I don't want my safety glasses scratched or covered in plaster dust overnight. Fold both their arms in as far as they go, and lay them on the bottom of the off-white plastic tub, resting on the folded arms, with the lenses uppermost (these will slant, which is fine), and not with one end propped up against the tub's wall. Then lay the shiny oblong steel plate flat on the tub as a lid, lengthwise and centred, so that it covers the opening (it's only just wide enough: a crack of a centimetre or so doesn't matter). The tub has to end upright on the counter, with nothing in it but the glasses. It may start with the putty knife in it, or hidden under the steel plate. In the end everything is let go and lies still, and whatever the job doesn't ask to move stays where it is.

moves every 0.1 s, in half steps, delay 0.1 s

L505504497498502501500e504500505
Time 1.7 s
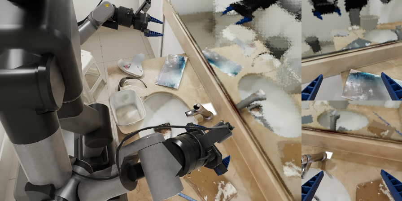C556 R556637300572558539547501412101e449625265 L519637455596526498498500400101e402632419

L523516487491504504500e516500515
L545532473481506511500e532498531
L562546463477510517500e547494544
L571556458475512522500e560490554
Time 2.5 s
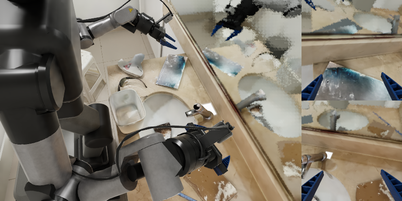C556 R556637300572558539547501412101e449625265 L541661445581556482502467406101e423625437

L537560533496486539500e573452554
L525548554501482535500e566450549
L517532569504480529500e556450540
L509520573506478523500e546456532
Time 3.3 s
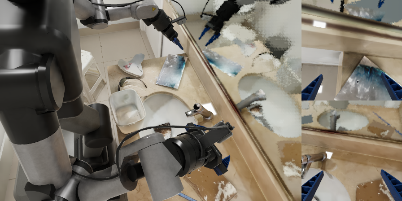C556 R556637300572558539547501412101e449625265 L546671464563578499531473409101e439612449

hold
hold
hold
L505510502500500500460
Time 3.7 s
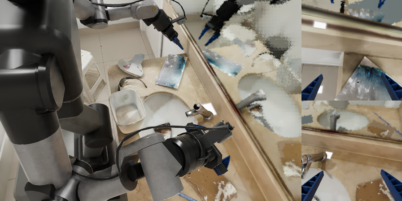C556 R556637300572558539547501412101e449625265 L546671464563578499531473409095e440612449

L512522501500500500460
L516526497498500501460
L517524494498500501460
L516522497500500500460
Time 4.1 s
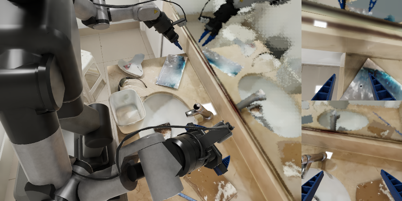C556 R556637300572558539547501412101e449625265 L548676465563578499532474409032e443612447

L516524497500502500460
L515526495500500500476
L515526493500500500494
L507530490
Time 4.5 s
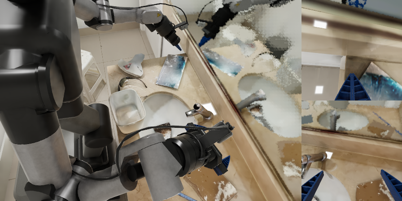C556 R556637300572558539547501412101e449625265 L551681465563578500532474409000e447612445

L501532488
L496524482
L494514477
L477508480
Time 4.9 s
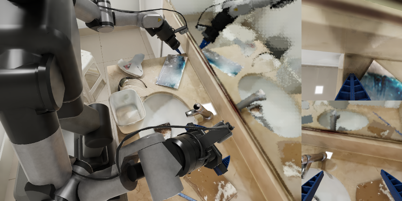C556 R556637300572558539547501412101e449625265 L550686462563578500532474409000e446614444

L462506480
L458506486
L464504488
L471502489
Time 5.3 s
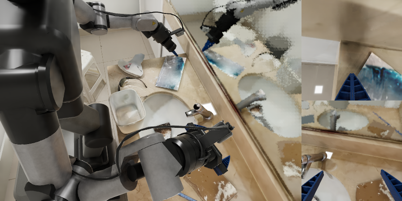C556 R556637300572558539547501412101e449625265 L543686458563578499531474409000e439617444

L482502495
L487502495
L487500495
L487502495
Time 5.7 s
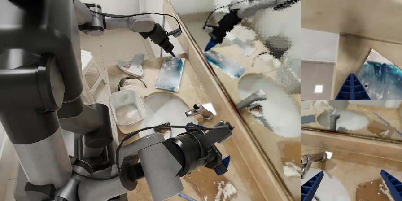C556 R556637300572558539547501412101e449625265 L540686457563578499531474409000e434619445

L487502495
L487502495
L487502495
L488502497
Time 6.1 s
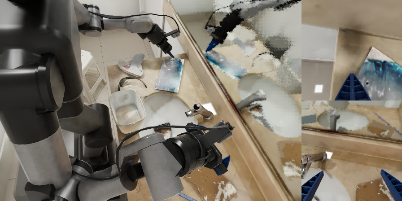C556 R556637300572558539547501412101e449625265 L538686456563578499531474409000e432619445

L493500499
hold
hold
hold
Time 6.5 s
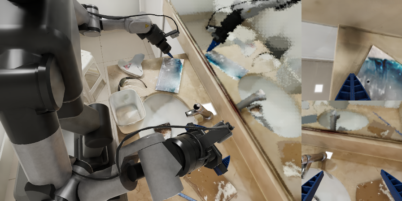C556 R556637300572558539547501412101e449625265 L537686455563578499531474409000e429620445

L477502506
L456502509
L449506499
L454504486
L473502488
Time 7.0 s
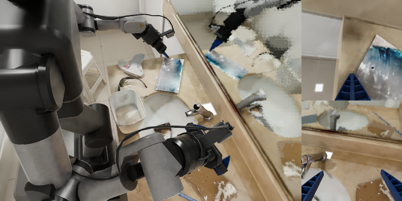C556 R556637300572558539547501412101e449625265 L529686455563578499531474409000e423621445

L477504489
L477502484
L476502482
L486502489
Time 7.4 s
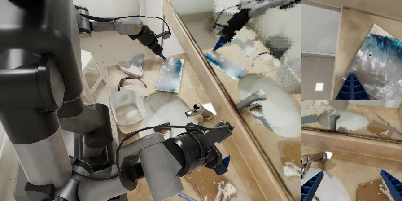C556 R556637300572558539547501412101e449625265 L524687452563578499531474409000e417622445

L489502490
L489500490
L489500490
L490500492
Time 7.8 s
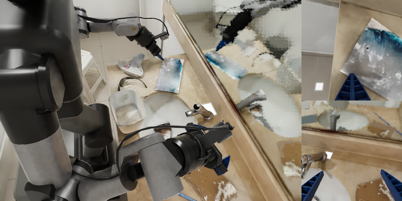C556 R556637300572558539547501412101e449625265 L522687451563578499531474409000e415622444

L491500491
L491502491
L491502491
L495500494
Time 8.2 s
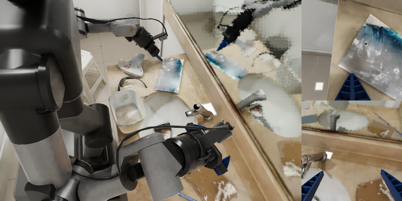C556 R556637300572558539547501412101e449625265 L520687449563578499531474409000e413623444

hold
hold
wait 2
L508482507500502500500
L516462517502504499500
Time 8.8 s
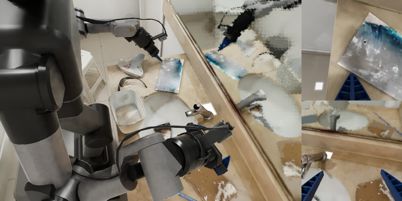C556 R556637300572558539547501412101e449625265 L520685450562578499531474409000e415621445

L543468531507516497500
L560488534513526499500
L542496525511516499500
L543498522508518498500
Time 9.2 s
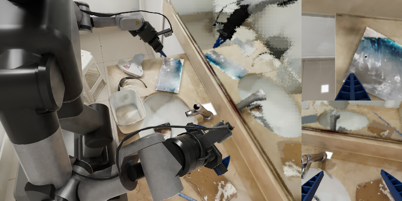C556 R556637300572558539547501412101e449625265 L529683455562578495517480403000e423617449

L553506528511526499500
L544512524510516498500
L520524506504506498500
L501526488
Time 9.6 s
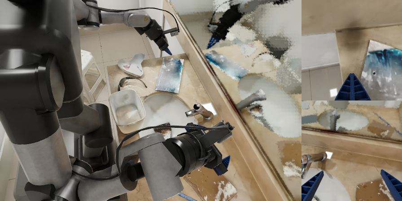C556 R556637300572558539547501412101e449625265 L535686458562578492507485401000e430616450

L499512483
L486504475
L474504472
L469504477
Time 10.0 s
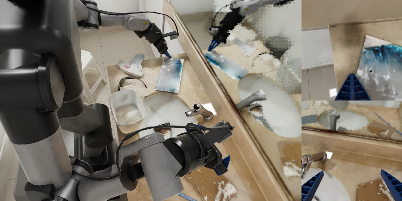C556 R556637300572558539547501412101e449625265 L532687453563577492507484401000e427617449

L472504482
L476502487
L488500492
L489502496
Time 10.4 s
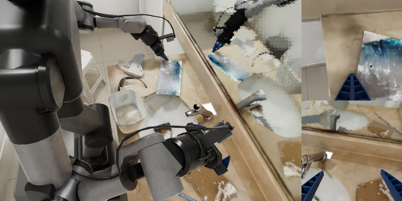C556 R556637300572558539547501412101e449625265 L529687451562578492507484401000e423618448

L489500496
L489500494
L489500494
L489500494
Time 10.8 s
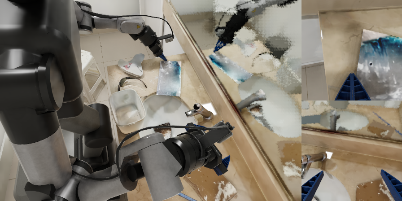C556 R556637300572558539547501412101e449625265 L527687449563578492507484401000e420619448

L489502494
L492502497
hold
hold
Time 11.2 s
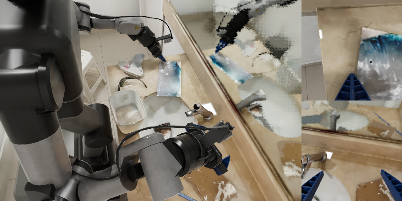C556 R556637300572558539547501412101e449625265 L525687449562578492507485401000e417619448

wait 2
L487470500496494495514
L475442498490490492506
L463448482485484487506
L456464463479478483500
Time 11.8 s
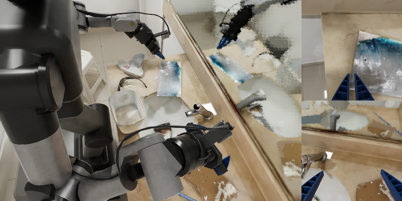C556 R556637300572558539547501412101e449625265 L520678446569572492515475404007e408620446

L453472451474478481509
L455470455476476480508
L453472456476476480510
L451474452474478481507
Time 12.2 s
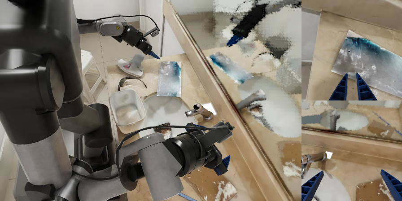C556 R556637300572558539547501412101e449625265 L512672437579561492524457413017e394622437

L467486471484486490500
L466488474485488491506
L457480465479484488505
L459488468482486491500
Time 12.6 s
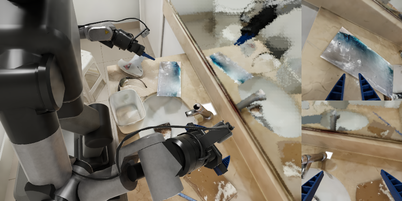C556 R556637300572558539547501412101e449625265 L503668429585552493529442424025e380621425

L458492466482488491500
L450488459478486490500
L448494460479488492500
L447494463479490492506
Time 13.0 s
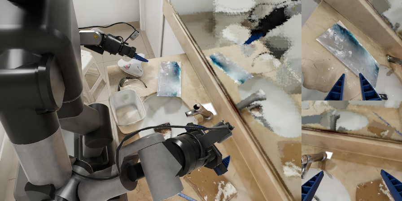C556 R556637300572558539547501412101e449625265 L496665423589545495531431434025e370616419

L442498461479490492506
L437500459478490495500
L461502472486496498500
L459502473488498497500
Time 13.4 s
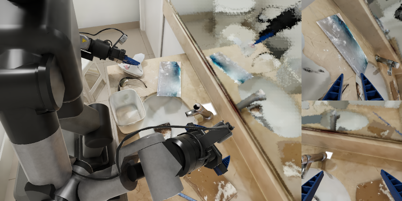C556 R556637300572558539547501412101e449625265 L485664416592539495530420447030e362604424

L447500467482494495500
L433510456477496497500
L454506468486498498500
L457504469488498499500
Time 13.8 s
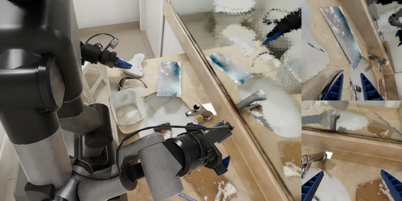C556 R556637300572558539547501412101e449625265 L474664409594535493529414459030e361597434

L447500467480494496500
L435506459478494495500
L455506470488496497500
L460514470487496500500
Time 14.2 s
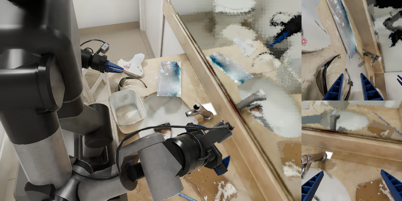C556 R556637300572558539547501412101e449625265 L464664403595531493528408472030e361595436

L449518466479492497500
L445522462477494497500
L465514472487496500500
L480520481489496501500
